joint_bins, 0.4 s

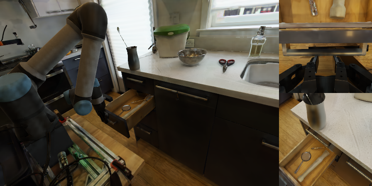R joints -195 -29 147 -207 -90 -15, 311 59 -223, -1 1 -100, 0 -100 -1, 31. Camera -5 -643 367, 60 62 -51, 65 -74 -14

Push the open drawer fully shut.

130 127 120 129 130 131 94
